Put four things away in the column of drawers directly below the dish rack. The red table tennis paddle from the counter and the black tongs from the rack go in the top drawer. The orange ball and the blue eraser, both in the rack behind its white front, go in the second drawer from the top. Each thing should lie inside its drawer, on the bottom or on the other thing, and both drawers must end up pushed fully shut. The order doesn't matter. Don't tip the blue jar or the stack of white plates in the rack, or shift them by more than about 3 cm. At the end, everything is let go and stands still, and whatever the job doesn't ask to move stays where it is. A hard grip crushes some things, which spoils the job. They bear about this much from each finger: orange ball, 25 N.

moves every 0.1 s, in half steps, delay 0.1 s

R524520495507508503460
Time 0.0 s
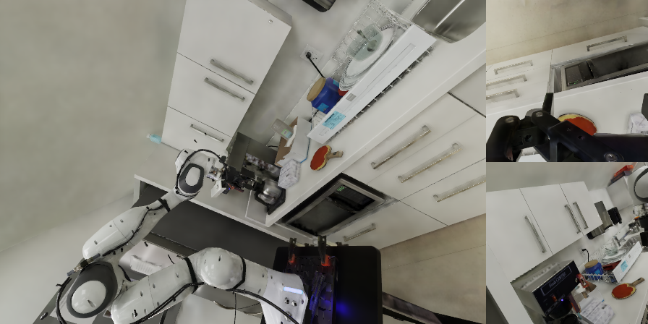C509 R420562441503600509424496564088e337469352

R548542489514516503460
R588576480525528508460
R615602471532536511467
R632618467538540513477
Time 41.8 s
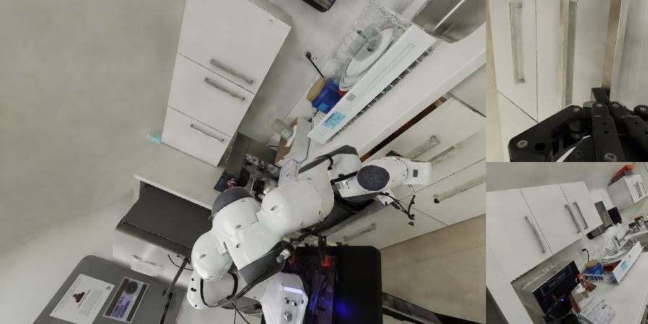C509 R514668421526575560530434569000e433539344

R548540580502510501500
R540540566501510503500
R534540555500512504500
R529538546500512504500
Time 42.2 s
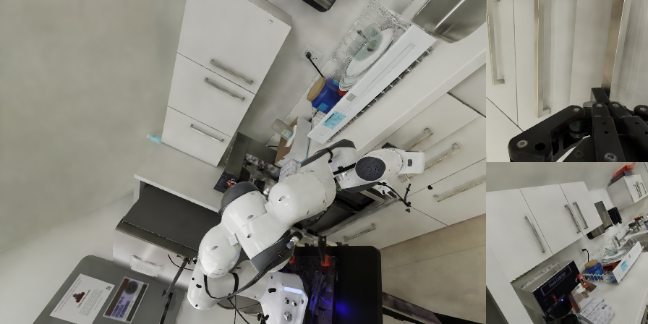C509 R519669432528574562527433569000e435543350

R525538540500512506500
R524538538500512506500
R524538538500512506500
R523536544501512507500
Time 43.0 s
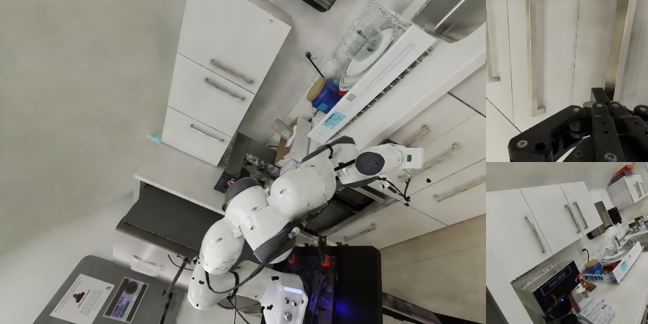C509 R522670434529574560528433569000e437544354

R500500500500500500500
R500500500
hold
R497504503
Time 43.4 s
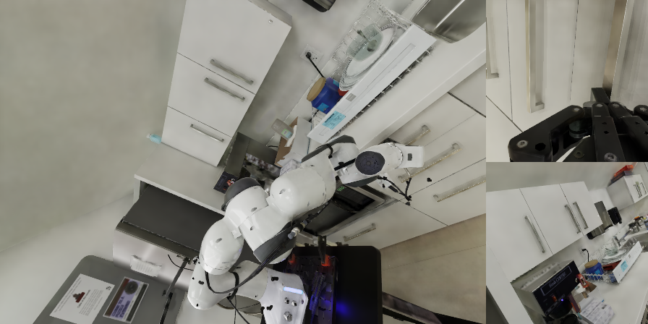C509 R524668433530574560527433569000e437544354

R489512506
R484518508
R484520508
R484520508
R484520508
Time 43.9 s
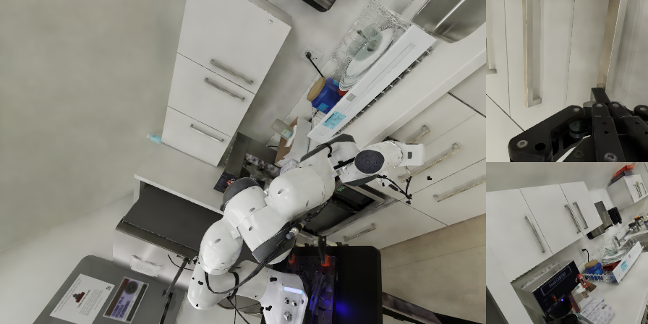C509 R525667433530574560526433569000e437543354

R486518507
R489518506
R491516505
R497514503
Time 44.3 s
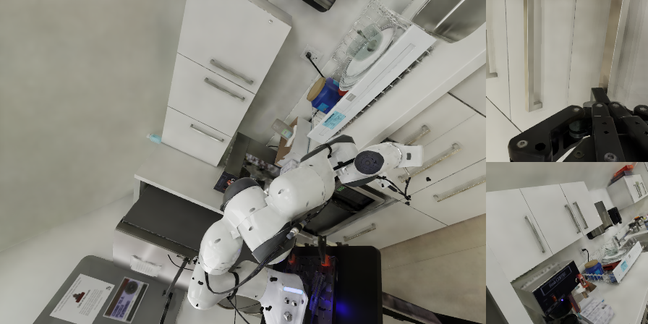C509 R523668434529574561527433569000e437543354

R500510500
R504506500
R508504497
R510502497
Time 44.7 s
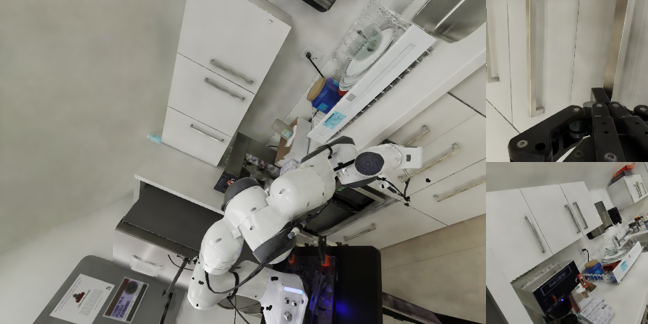C509 R522669434528574561527433569000e437544354

R510500496
R508500497
R507500499
R490500472
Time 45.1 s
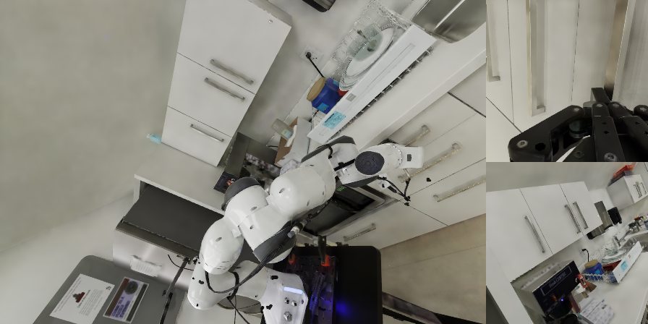C509 R522669434529575560528433569000e437544354

R475500445
R459516425503500499535
R447530414503500499535
R443568443507500499531
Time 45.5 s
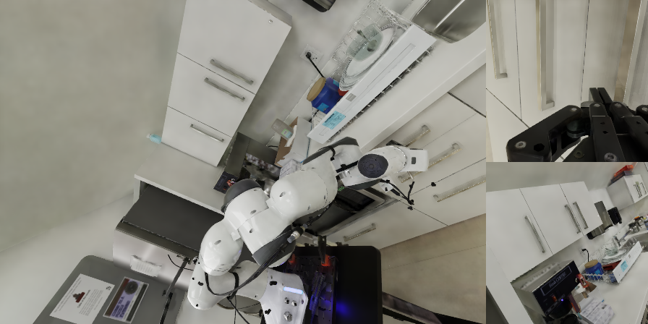C509 R522671428529575559530434569008e436545352

R451602478510500497521
R466624521510500496511
R487636549511500494500
R510616556510502491500
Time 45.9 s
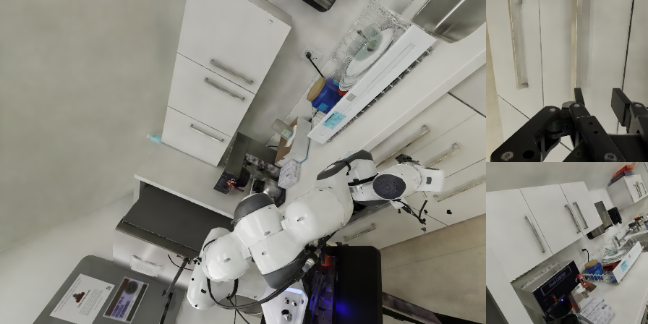C509 R514685423528574561533433566035e433555346

R527594556508502490500
R535564547506502490500
R539542537504500491500
R540528534503500493500
